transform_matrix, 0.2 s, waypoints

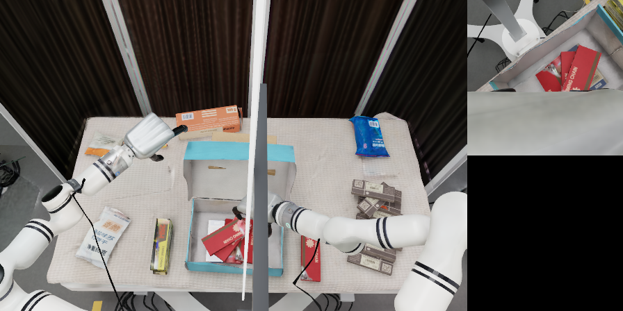R 320 -14 199, -36 21 -91, 60 80 -5, 72, tips -22 79 133, -33 138 145, -31 76 88, -43 78 70, -59 76 60. L 500 203 310, 27 -41 -87, 58 -65 49, 86, tips 2 73 138, 15 144 149, 19 75 87, 34 77 76, 49 78 63. Camera -33 17 1200, 49 2 -87, 3 -100 -1
right matrix: -0.713 0.602 -0.359 0.320 0.567 0.797 0.209 -0.014 0.412 -0.054 -0.910 0.199; gripper: 0.072; thumb: -0.022 0.079 0.133; index: -0.033 0.138 0.145; middle: -0.031 0.076 0.088; ring: -0.043 0.078 0.070; little: -0.059 0.076 0.060
left matrix: 0.767 0.583 0.268 0.500 0.638 -0.651 -0.410 0.203 -0.065 0.486 -0.872 0.310; gripper: 0.086; thumb: 0.002 0.073 0.138; index: 0.015 0.144 0.149; middle: 0.019 0.075 0.087; ring: 0.034 0.077 0.076; little: 0.049 0.078 0.063

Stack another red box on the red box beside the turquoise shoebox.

right matrix: -0.667 0.662 -0.342 0.331 0.624 0.747 0.228 0.017 0.406 -0.061 -0.912 0.189; gripper: 0.078; thumb: -0.021 0.079 0.133; index: -0.034 0.137 0.145
left matrix: 0.767 0.583 0.268 0.500 0.638 -0.652 -0.410 0.203 -0.065 0.486 -0.872 0.310; gripper: 0.090; index: 0.015 0.143 0.150
